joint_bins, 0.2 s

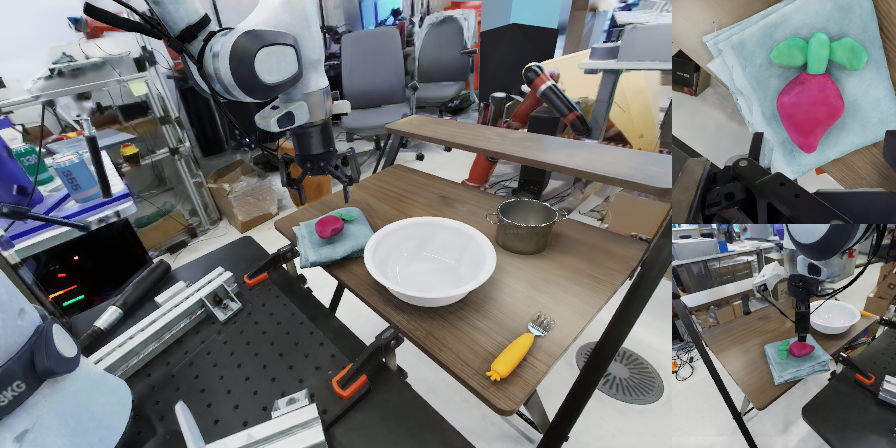R joints 46 20 -22 -138 16 156 145, 456 178 108, 0 0 -100, 71 -71 0, 86. Camera 180 -333 420, 42 73 -53, 81 -57 -15

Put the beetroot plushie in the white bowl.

127 135 131 131 134 131 144 254
